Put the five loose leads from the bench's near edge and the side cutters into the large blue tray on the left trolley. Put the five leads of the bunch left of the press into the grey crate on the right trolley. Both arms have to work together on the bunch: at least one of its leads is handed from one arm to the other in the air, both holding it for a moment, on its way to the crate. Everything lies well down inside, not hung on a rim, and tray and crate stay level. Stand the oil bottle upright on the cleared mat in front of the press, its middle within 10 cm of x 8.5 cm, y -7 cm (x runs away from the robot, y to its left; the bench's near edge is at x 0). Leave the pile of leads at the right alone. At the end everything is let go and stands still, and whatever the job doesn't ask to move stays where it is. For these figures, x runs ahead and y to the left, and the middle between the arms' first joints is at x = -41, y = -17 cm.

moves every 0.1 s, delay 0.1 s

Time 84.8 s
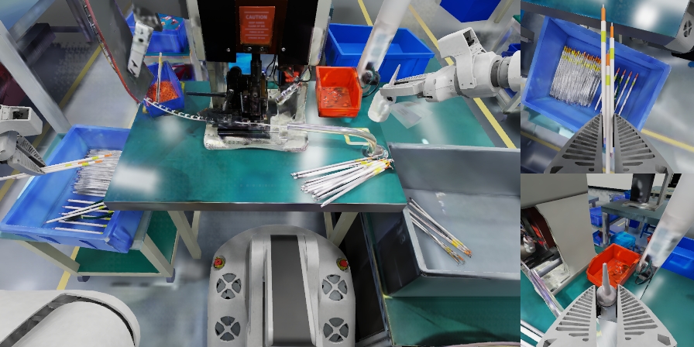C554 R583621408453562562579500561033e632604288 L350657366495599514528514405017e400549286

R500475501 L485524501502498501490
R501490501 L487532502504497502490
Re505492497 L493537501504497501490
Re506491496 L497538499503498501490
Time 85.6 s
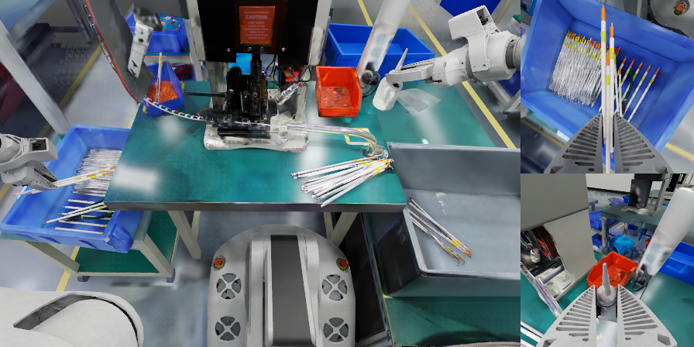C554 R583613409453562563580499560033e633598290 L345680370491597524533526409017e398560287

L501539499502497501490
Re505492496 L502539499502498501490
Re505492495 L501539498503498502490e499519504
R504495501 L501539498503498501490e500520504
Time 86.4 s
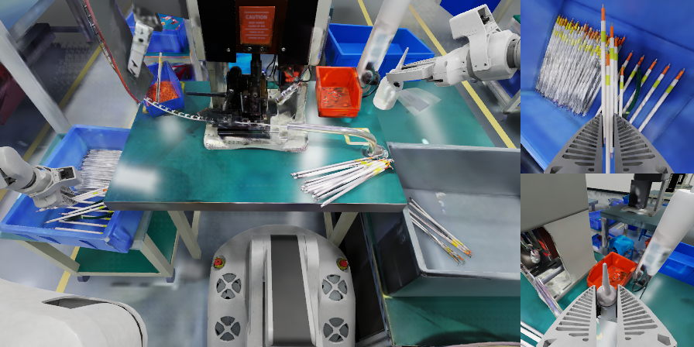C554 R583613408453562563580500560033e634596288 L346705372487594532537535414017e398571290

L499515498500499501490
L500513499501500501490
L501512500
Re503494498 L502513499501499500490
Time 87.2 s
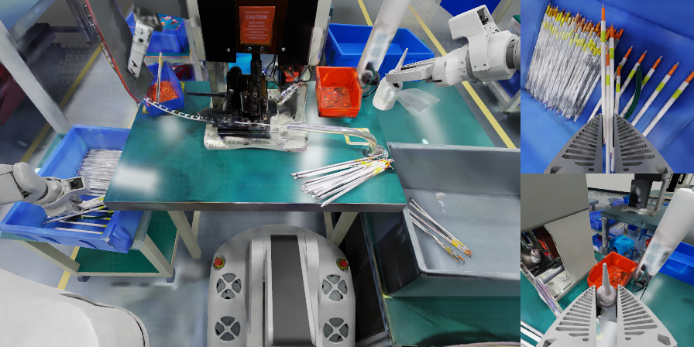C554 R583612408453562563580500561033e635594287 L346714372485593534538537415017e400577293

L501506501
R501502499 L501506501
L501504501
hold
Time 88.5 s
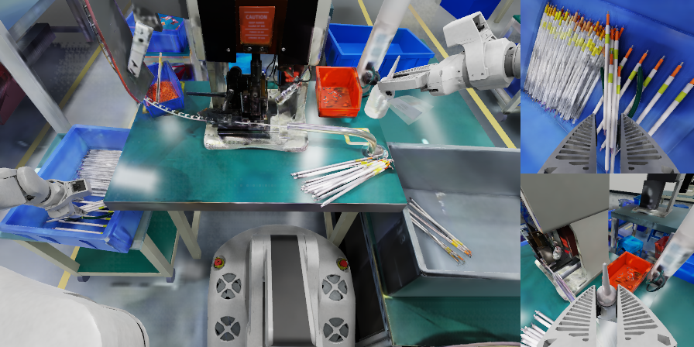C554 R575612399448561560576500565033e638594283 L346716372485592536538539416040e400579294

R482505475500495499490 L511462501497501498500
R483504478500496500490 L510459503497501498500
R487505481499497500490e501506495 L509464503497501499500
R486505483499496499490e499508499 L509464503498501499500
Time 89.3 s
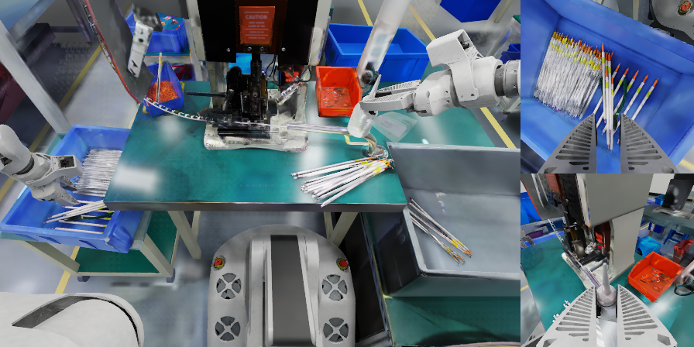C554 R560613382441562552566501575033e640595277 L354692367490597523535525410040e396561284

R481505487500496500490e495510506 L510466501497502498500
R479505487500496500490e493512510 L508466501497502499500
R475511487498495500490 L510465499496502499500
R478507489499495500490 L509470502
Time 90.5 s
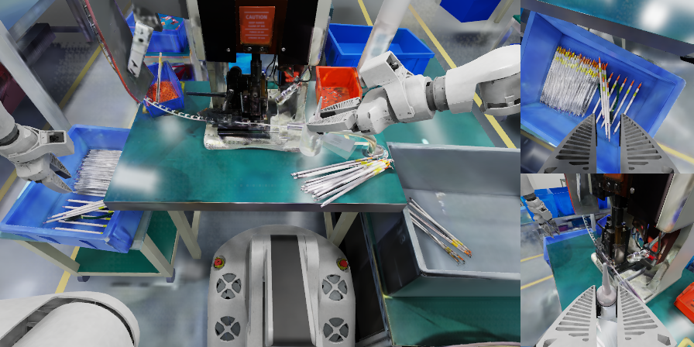C554 R527620373432562538550501587033e630602291 L359673366493598516532518407040e396554280

R466506496501494500490e490497514
R466499498502494501490
R466501498501495500490
R465504497500495500490
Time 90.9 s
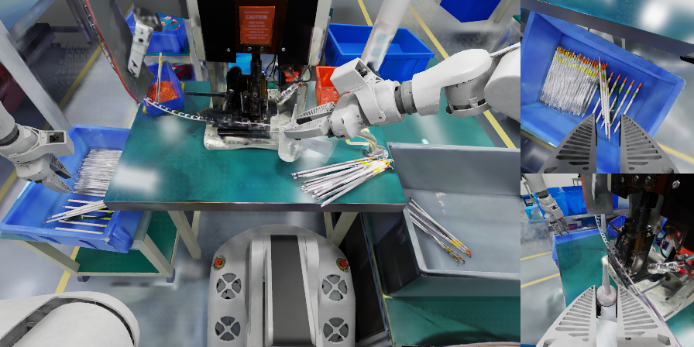C554 R516623371429562533543501590033e626603296 L359673366493598516532518407040e396554279

R466506496500494500490e485497516
R467506497501494500490e487495514
R467499500502495501490
R466502499501494500490
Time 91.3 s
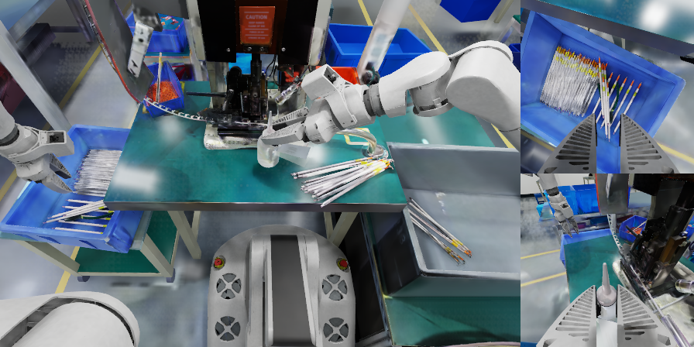C554 R500627369426562527535501594033e619604303 L359673366493598516532518407040e396554279

R466508497501494500490
R466509496501494501490
R475519496500496500490
R485526497500497500490e496509499
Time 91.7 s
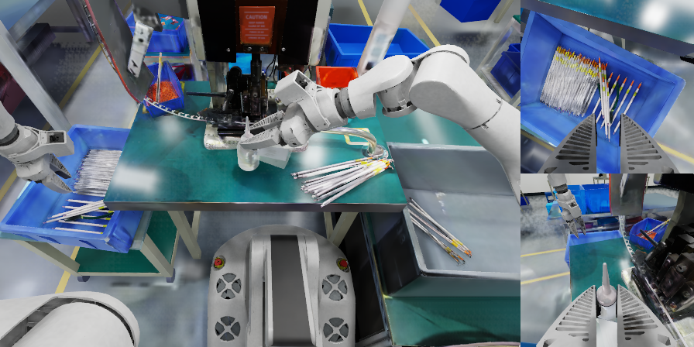C554 R488631369425562522528500596033e612606308 L359673366493598516532518407040e396554279

R493525498e502509495
R499519500
R500515500
R500513499
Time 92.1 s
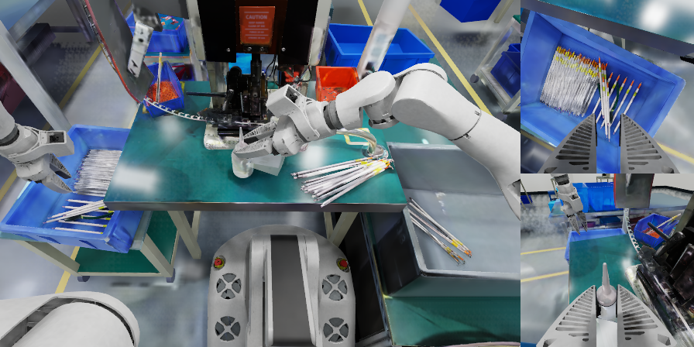C554 R485639368424562521526500596033e611608307 L359673366493598516532518407040e396554279

R500508499
R501505499
R501503499499500500526
R501503499499500500526
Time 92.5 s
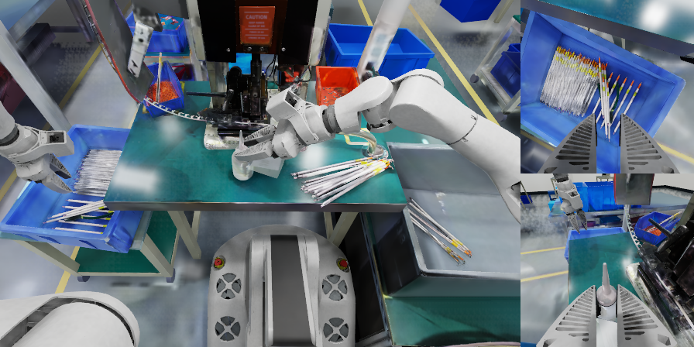C554 R485641368424562521526500596033e611609306 L359673366493598516532518407040e396554279

R500503499500500500524
R500502498500500500505
hold
hold
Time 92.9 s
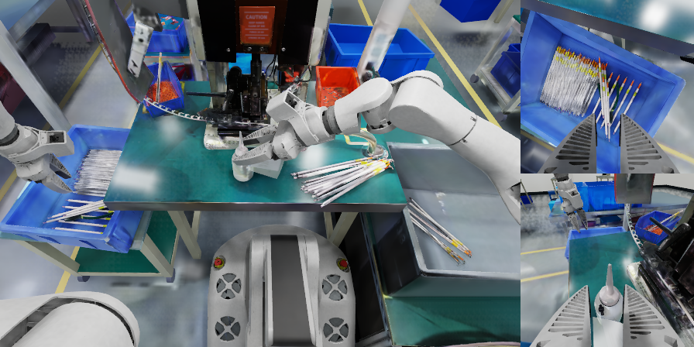C554 R485641368424562520526500597057e611610306 L359673366493598516532518407040e396554279

hold
R508492499
R516483496
R520479493
R521477494
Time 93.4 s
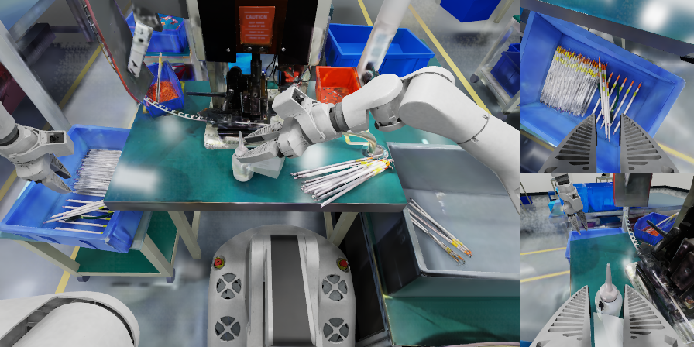C554 R489637367424562521527500596057e614608305 L359673366493598516532518407040e396554279

R513486497
R512487497
R512485495
R513484496
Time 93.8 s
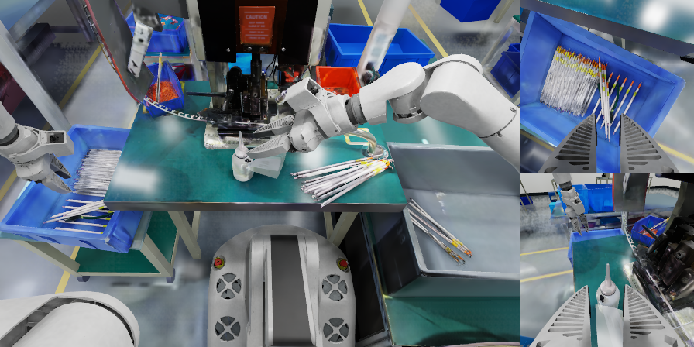C554 R494631366424562521527500596057e618604303 L359673366493598516532518407040e396554279

R508490497
R506492497
R506491496
R506491497
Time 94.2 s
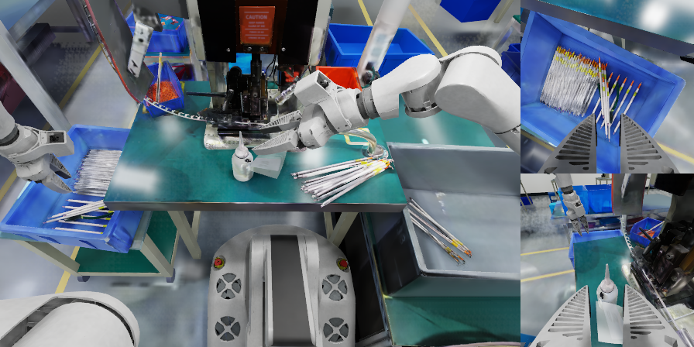C554 R498627365424562521527500596057e620602302 L359673366493598516532518407040e396554279

R505493497
R504494497e506490498
R504494497e506490498
R503492499
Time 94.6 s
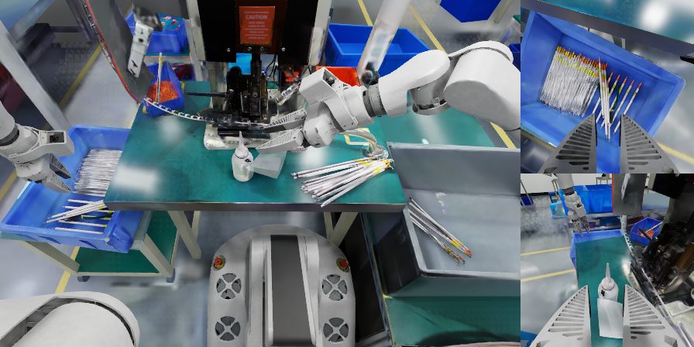C554 R500626364424562521527500596057e622600302 L359673366493598516532518407040e396554279

R502493497
R502494497
R501495498
R500496498
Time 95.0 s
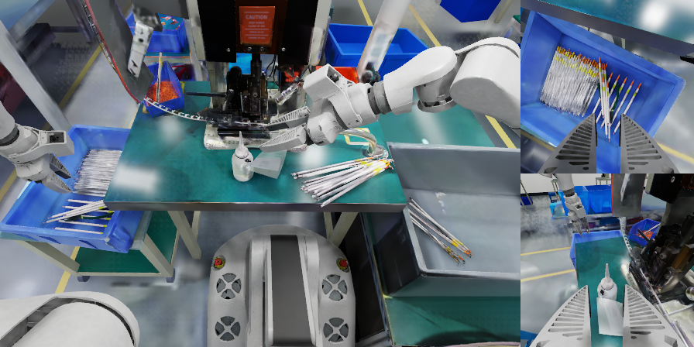C554 R501624364424562521527500596057e623598301 L359673366493598516532518407040e396554279

R499497498
R499497498
R499498498
R499498498
R499498499
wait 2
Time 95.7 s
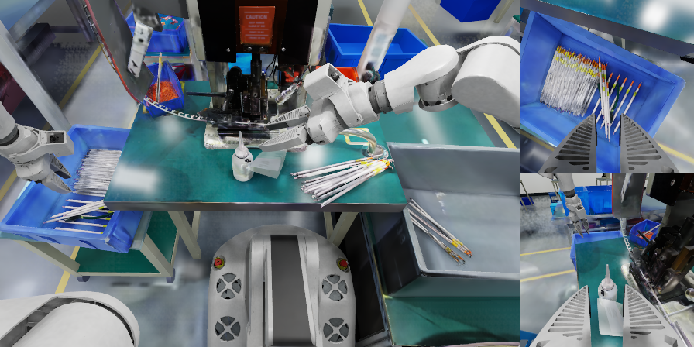C554 R501623364424562521527500596057e623598301 L359673366493598516532518407040e396554279

hold
hold
hold
hold
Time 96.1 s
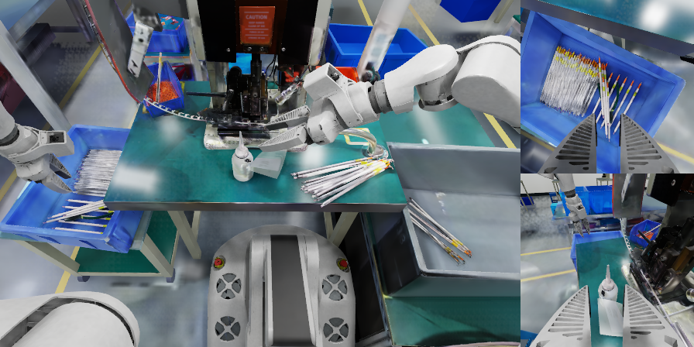C554 R501623364424562521526500596057e623598301 L359673366493598516532518407040e396554279

hold
hold
hold
hold
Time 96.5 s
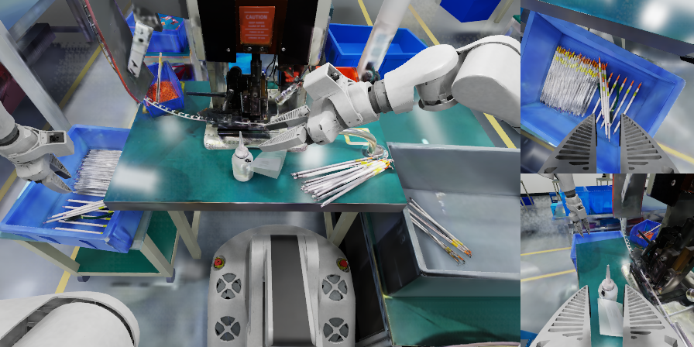C554 R501623364424562521526500596057e623598301 L359673366493598516532518407040e396554279

hold
hold
hold
hold
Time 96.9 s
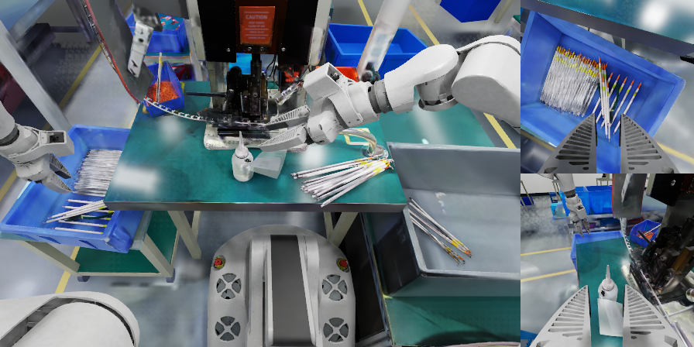C554 R501623364424562521526500596057e623598301 L359673366493598516532518407040e396554279

done
